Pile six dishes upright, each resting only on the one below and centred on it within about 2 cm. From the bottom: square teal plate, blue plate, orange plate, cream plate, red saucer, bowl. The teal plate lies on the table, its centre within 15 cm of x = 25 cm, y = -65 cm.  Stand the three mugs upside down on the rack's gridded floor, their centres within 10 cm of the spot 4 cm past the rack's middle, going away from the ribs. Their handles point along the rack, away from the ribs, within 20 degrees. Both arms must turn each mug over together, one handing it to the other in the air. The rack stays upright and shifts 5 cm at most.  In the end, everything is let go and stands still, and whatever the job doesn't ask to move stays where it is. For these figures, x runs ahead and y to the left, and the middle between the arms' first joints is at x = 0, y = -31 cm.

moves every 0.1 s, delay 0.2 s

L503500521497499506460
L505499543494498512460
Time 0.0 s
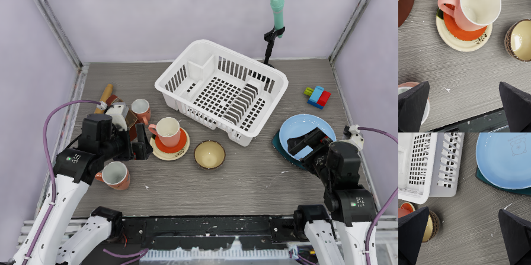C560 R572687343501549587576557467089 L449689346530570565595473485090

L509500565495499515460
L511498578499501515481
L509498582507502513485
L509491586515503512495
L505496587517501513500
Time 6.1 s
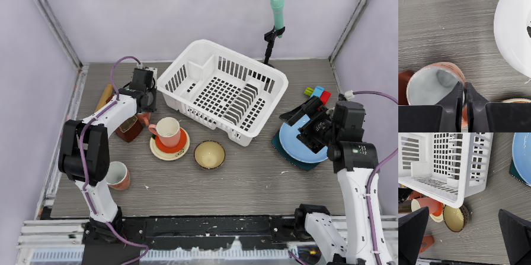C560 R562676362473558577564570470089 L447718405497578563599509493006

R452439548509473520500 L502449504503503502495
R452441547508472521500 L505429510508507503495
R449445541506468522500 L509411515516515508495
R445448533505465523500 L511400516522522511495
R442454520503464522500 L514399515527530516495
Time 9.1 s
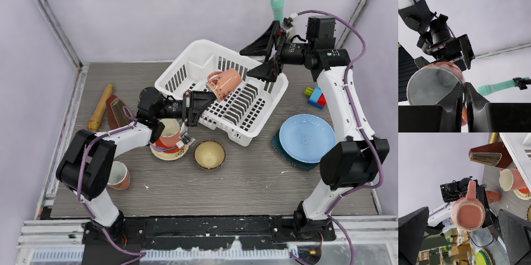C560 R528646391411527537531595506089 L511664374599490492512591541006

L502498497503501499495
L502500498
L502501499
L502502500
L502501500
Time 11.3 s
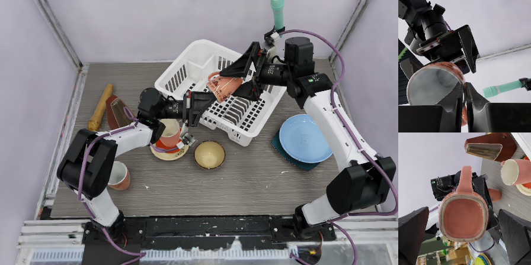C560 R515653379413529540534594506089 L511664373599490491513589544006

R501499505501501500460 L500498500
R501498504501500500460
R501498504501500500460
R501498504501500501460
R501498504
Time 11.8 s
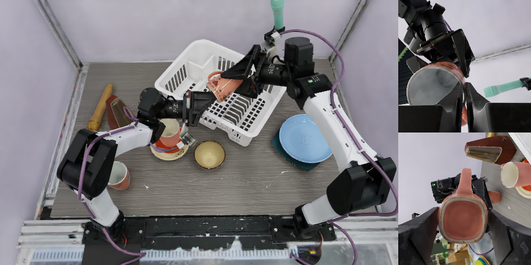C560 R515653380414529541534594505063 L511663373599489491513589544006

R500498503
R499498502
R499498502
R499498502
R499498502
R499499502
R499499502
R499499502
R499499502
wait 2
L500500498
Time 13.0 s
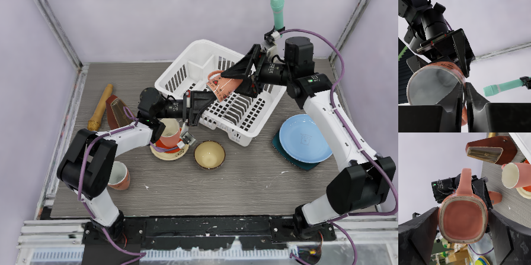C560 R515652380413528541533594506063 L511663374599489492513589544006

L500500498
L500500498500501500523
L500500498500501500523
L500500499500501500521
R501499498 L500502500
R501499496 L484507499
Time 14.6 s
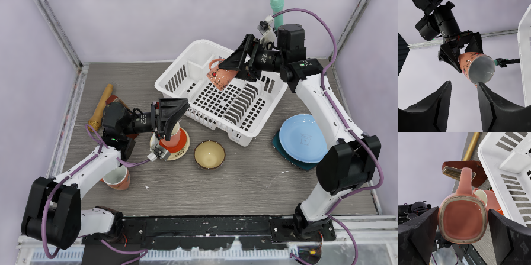C560 R515662401421538549556576532063 L487661364599494514504599512035

R481567546531479458490 L469576510432470515500
R484567544531475462490 L471566507434471518500
R487568543530471465490 L471560502437472519500
R489565536527470471490 L475559496439475521500
R489559530524469476490 L478564490439477523500
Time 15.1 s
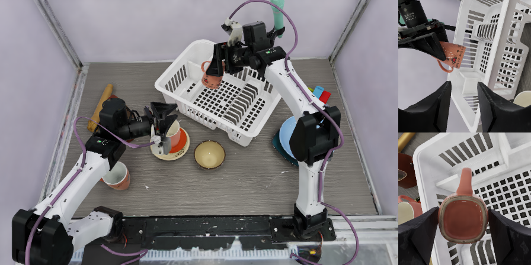C560 R507685419431554548569529566063 L478674368588526539498586449035

R492539516517477483490 L480565487441478526500
R493520505511483490490 L481560483445478528500
R494506496506489495490 L481553481450478529500
R493498495504492498490 L480549480455478531500
R492499494502494499490 L480544480460477533500
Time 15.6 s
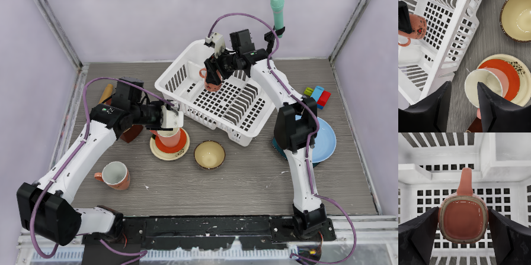C560 R506700428432560543555503583063 L476686370568567530497544410035

R492500493501494500490 L479540480464477535500
R493501494500495500490 L480531481473483528500
R495502495499497501490 L480523482481488519500
R498502497 L480517483488492512500
R500502499 L485511487492494508500
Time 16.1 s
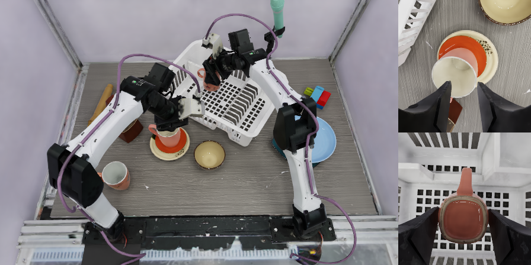C560 R504700427431559541551500586063 L475695368541590516506515401035

R501502500 L489509491493496506500
R502502500 L492509491494497504500
R502502500 L494508493495498503500
R502502500 L496507496496499502500
R502503500 L498506497497499502500
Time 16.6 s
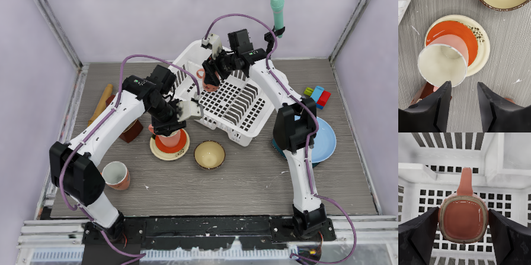C560 R503700427430559540550501587063 L471696365534593512510509401035

R501502500 L498506499
R501502500 L499505500
L500503500
hold
hold
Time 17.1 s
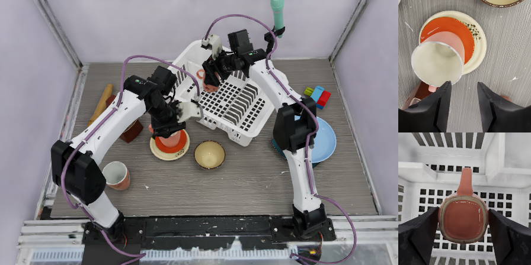C560 R503700426430559540550501587063 L471697364532594510511507401035

R501499501
R501498501
R500498501
R500497502
R500497501
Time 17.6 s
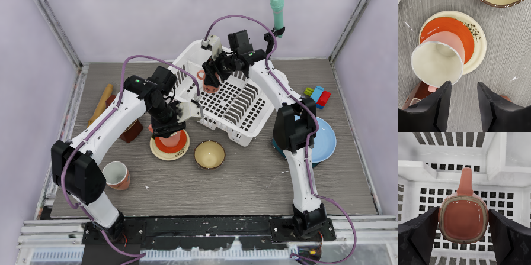C560 R503701426430560540550502586063 L471698364532594510511507401035

R500497501
R500497501
R500498501
R500498501
R498509502501499499490 L500510503
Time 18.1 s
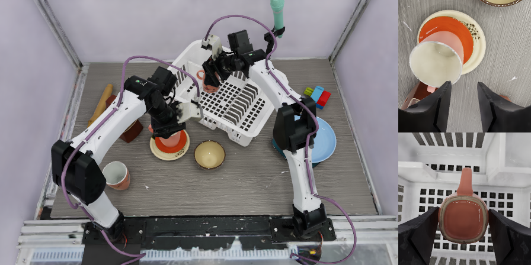C560 R503701426430559540550501586063 L471698364531594509511506401035

R495521502501497499490 L500521505
R494533503501497499490 L500528505
R494543502500497498490 L501528507
R495545502500497498490 L503526510503500498500
R495543502501497499490 L503525511504500498500
R495540502502497499490 L503516511503501498500
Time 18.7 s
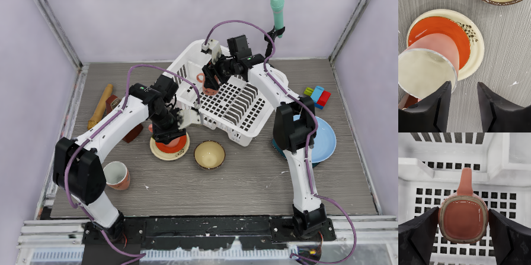C560 R503707427430559540550501586063 L470707363530595507511504401035

R495538501501497499490 L503508510503501498500
R495528502502497499490 L503501509503501498500
R495520502502497499490 L502499506502501498500
R496515501501497499514 L501500504
R496515499500497498511 L500500503
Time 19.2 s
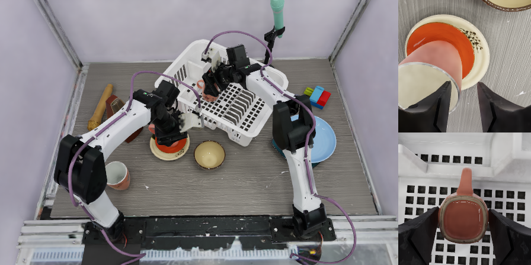C560 R503716427430559540550501586063 L471712365531595509511506401035

R496516498499497498511 L500500502
R497518497498497497500
R501504494497497497500
R505489492497498498500
R512465489497499498500
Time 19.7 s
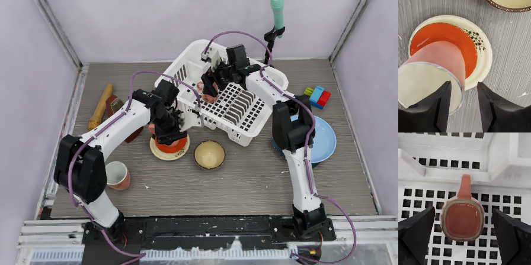C560 R502716428429557541549498587074 L471712365532594510511507401035

R518447487
R518450488
R514457489
R512468491
R510478493
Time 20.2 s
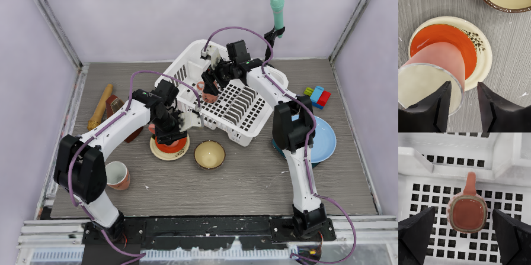C560 R503709426429559537546500589074 L471712365532594509510506401035

R509481494
R509480495
R508480497
R505482499
R502488500
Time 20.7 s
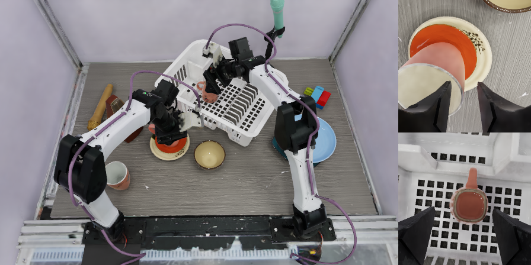C560 R505706424430561537547501588074 L471712365532594509510506401035

R499497500
R499504500
R499506500
R499505500
R499505501
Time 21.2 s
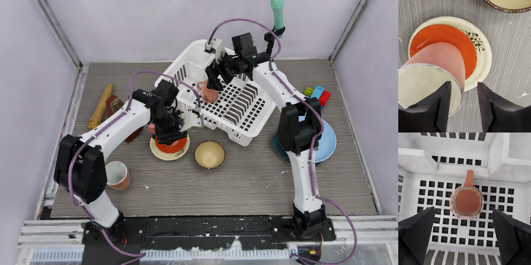C560 R506702424429559538547500588074 L471712365532594509510506401035

R499505501
R499505501
R499505501
R499505501
R499505501
R493487491491504511516 L500500500500500500465
R487469482481508521516 L500500500500500500465
R481452473473510530511 L500500500500500500478
R479437468468511535500
R479424466466511537500
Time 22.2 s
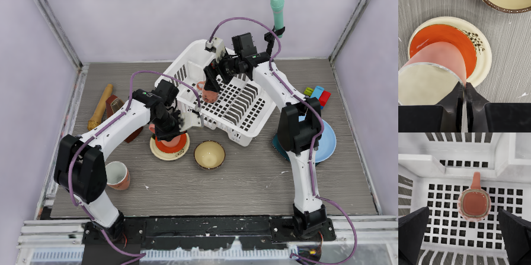C560 R503700421424556534550517585089 L471712365533594509510506401005

R479420464465509538500
R478423464462506537500 L500487500
R479428465460503535500 L500474501502500500496
R480429466458498532500 L501459501509499495496
R481430465457495530500 L502445503517498490496
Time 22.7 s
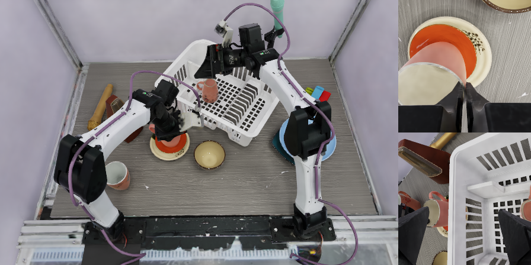C560 R495675411409533526541566562089 L471712365532594508510505401005

R480431462457490526500 L504436505530497481496
R480429461459488524500 L504430504540497474496
R478435458462484519500 L505431505546498470496
R475445455464481515500 L508431511550499468496
R482460465475484510500 L510427515554500467496
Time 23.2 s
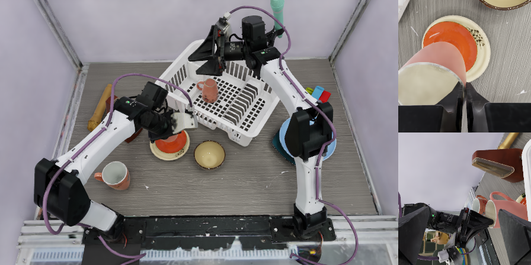C560 R490659402402514510516595525089 L469701361543587526513523403005

R489475478484490506500 L510421515557501466496
R497488492491496503500 L509409511558501464496
R499494498495499501500 L508396508559502462496
R499497500 L514386508559503463496
R499499501 L518381507558505464496
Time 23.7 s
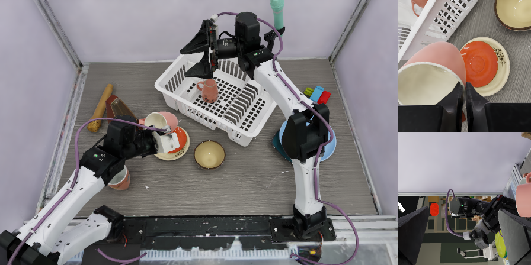C560 R484647392400504493503600503089 L467691357564549560526559423005

R499499502 L526384509556506469496
R499499502 L531388507554507473496
L524402502544505478496
L511415497536502482496
R499502502 L498428493529499485496
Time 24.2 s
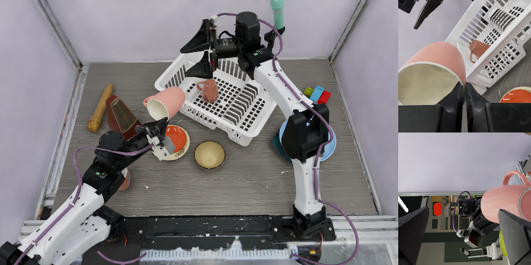C560 R484646392400503492503600500089 L475672362575501566542577451005

R499502502 L494433491525498487496
R499503502 L494442491522498489496
R499502502 L494448491519498491496
R499502501 L494452492518498491496
R499503501 L495458494515499492496
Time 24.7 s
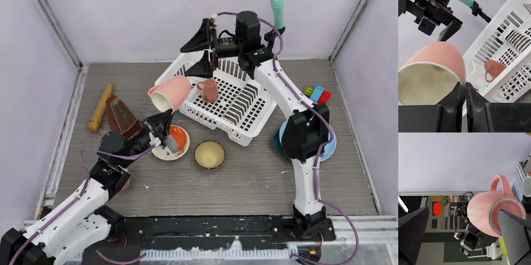C560 R484646392400503492503600501089 L478664362576486564546580462005

R499502501 L496467496511499493496
R499502501 L498476498508499495496
R499502501 L498483499505500497496
R499502501 L499487499504500498496
R499502501 L500491500
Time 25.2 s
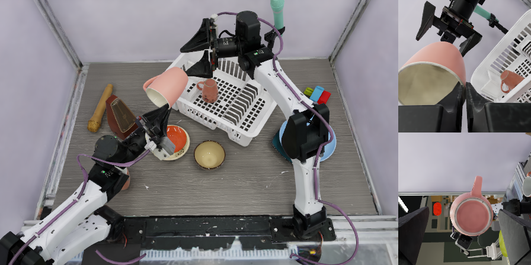C560 R484646392400503492503600501089 L477655361574475563551581472005

L500494500
L500496500
hold
L501503501
L501504501
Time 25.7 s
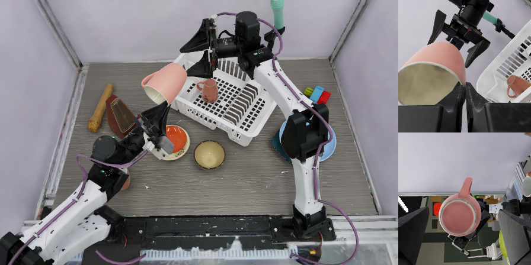C560 R484646392400503492503600500089 L477652361573472562553581474005

L501504501
L501504501
L501504501
L500504501
L500503501
L500503501
L500503501
L500503501
R496496492503499501500 L500503501
R492492485505497502500 L501503500
R489492479506497502500 L500502500
R488491476506497502500 L500502500
R489492475505499502500
R492488474505500502500
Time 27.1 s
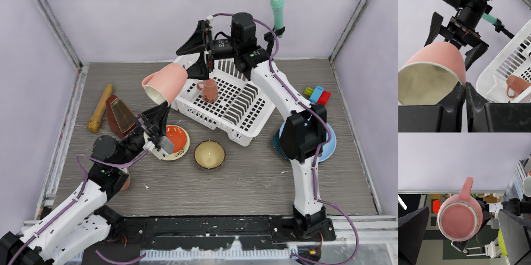C560 R481647389401503490503600501089 L477653361574473562552581474005

R493483471506501503500
R494478470507501504500
R497479474507500504500
R499481481506499503500 L499498500
R504483490506501503460 L499498500
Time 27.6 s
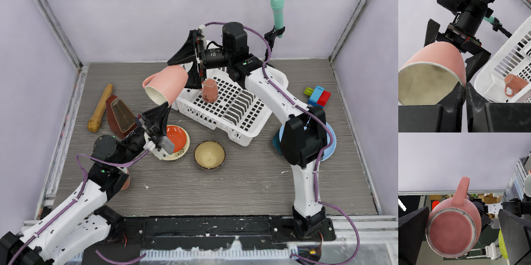C560 R475649383401504489504600501089 L477654361574474562552581472005

R508485495505502502460 L499498500
R508486494504501502460 L500496499
R507488493503500502460 L499494499502500498496
R507488493503500502460 L499494499
R506489495503500502460 L498495500
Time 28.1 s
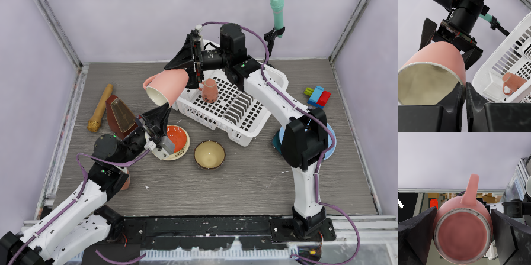C560 R474647380401503490503600504069 L477654361575475562551581471005

R504491496 L498496500
R503493496 L498498501
R502495496 L498499501
R502496496 L497499502
R501496497 L497499502
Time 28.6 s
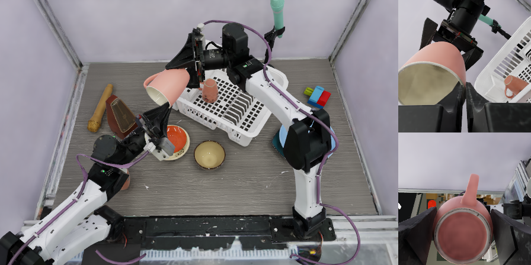C560 R475646380400503491502600506069 L478653360575474560550582473005

R501497496 L497499502
R501497497 L498499502
R501497497 L497500502
R501497497 L497500502
R501497497 L497500502
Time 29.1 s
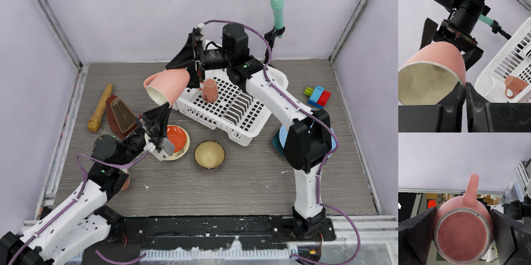C560 R475645380400502491502600506069 L478653360575474560550582473005

R501498497 L498500502
R501498497 L497501502
R501498497 L498501502
R501499497 L498501502
R501498498 L498501502
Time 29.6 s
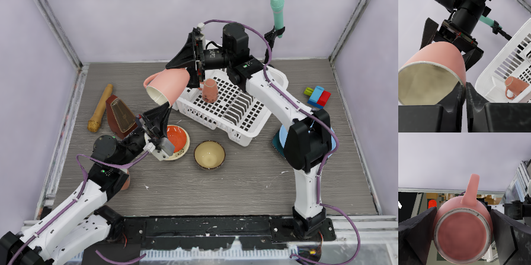C560 R475645380400502491501600506069 L478653360575473560551582473005

R501498498 L498501502
R501498498 L498501502
R500499498 L498501502
R500499498 L498501502
R501499498 L498501502
R501499499 L499501502
R501499499 L499501502
R500499498 L499501502
R500499498 L499501501
R500499498 L499501501500499500524
L499501501500499500524
L499502501500499501520
R499500503 L505507499500502504500
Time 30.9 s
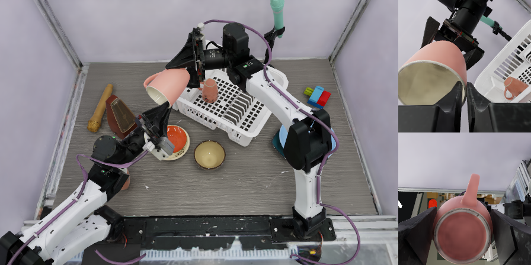C560 R475645378401502488501600506069 L476651361572470563555579474027

R499501504 L497510487500503505500
R499502504 L489511475500503505500
R499502504 L482514466495504505507
R498504506499503499490 L481517462491505504507
R512520516509510492490 L487525467478506504505
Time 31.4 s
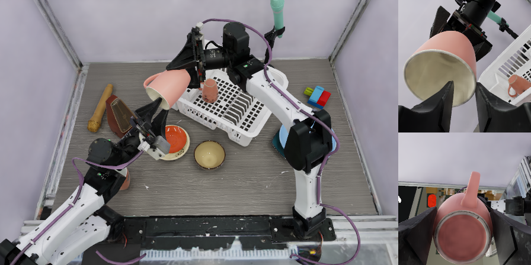C560 R475643377401501486500600507068 L473650358570470564557578475030

R524534523519517486490 L495539474463509504500
R539546526526522478490 L501561482447509505500
R550550524532523473490 L501581484438507506500
R554556524535521467490 L494598483434501508500
R554564528535518462490 L488605482433495510500
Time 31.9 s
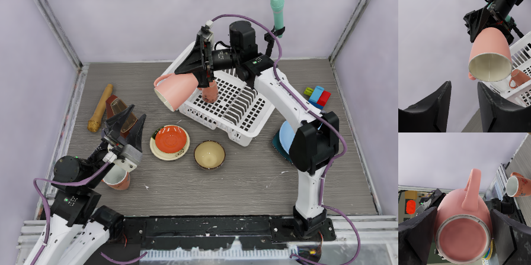C560 R483649381401512497511596524068 L460642346564473572565570469036

R547566539537513459490 L479610478434490513500
R541565547539508457490 L474613475434487516500
R529554553543498458490 L473612468433487516500
R518548559544491459490 L474606459433487514500
R503557555539482462490 L480595455434488512500
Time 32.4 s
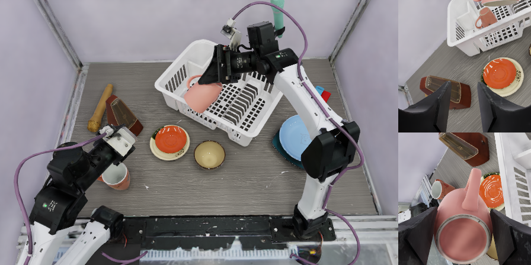C560 R502663391415545528551558563068 L447665344544529585572545447036

R495567547533476464490 L485585453435488511500
R484573529523471470490 L491574455439488511500
R477573516516469476490 L493564457442488511500
R484555506509478483490 L493554458447488513500
R491536502505487489490 L494544458451489514500
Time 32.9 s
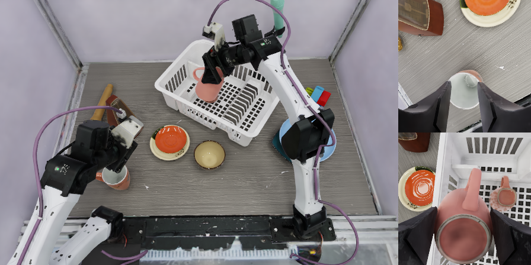C560 R501677406424559529543512589068 L439687340519577561580524445036

R497520500503494494490 L499531460463494509500
R498511502502498496490 L502520461473498503500
R497510503501499497490 L505511463481501499500
R497510502 L507508466484503497500
R497510502 L508509467484504496500
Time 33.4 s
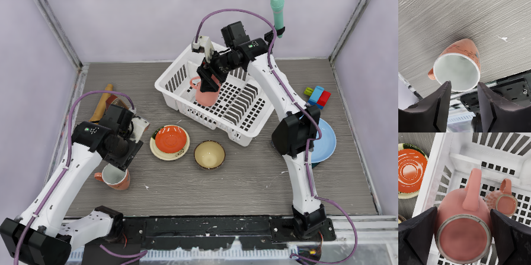C560 R498686407427565521529502596068 L435698337497595531586519452036

R497510502 L508509468484504496500
R498510503 L508509470485504496500
R499509503 L507508474487504496500
R501505503 L505507479489503497500
L503506484492502498500
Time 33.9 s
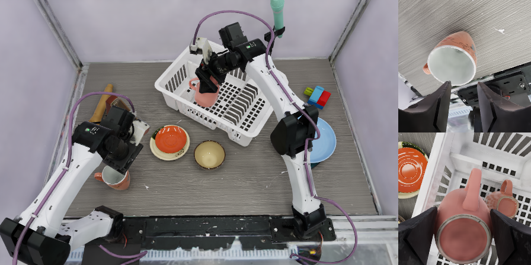C560 R497688407427566520528502596068 L435699334497596526585516450036

R501497500 L502505489494501499500
R501497500 L501504494497501500500
R500497500 L500503497
R500497500 L499503500
R501497500 L499501501
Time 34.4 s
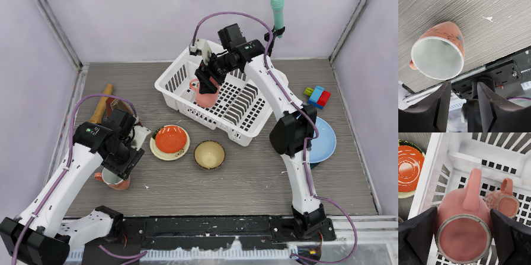C560 R497689407428567520529502596068 L437700329501598518584509447036

L499500502
L499500503
L499500503
L499500502
L499500502
L500500502
L500499502
L500499502
R500511499499500495490 L498511502501501500500
R500523499498500490490 L496522502501503500500
R501535499498500485490 L495530502500503500500
R500547498497499483490 L496530504501504499500
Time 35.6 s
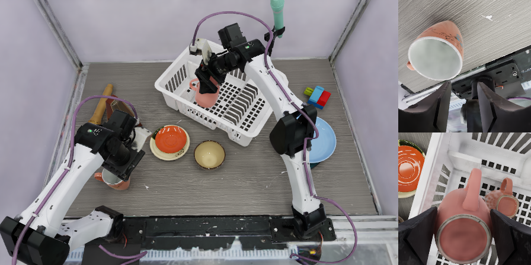C560 R498689407429567521529502596068 L437702328500598517584509447036

R500554496496498484490 L498527508503503499500
R501553497497499488490 L499527509503503499500
R503549499499499492490 L501517509503503498500
R503546501500499495490 L501508509503502498500
R500529503504499498490 L502501508503502498500
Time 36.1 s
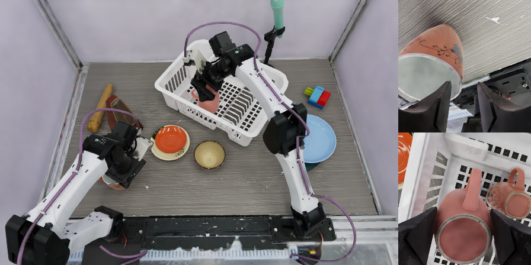C560 R498706406440579516529503596068 L434715327499599515583509445036

R497512507507499501490 L502500505502502499500
R497504507507499501490 L501500502
R499503505505499499490
R500503503504499499514
R501503501503499498513
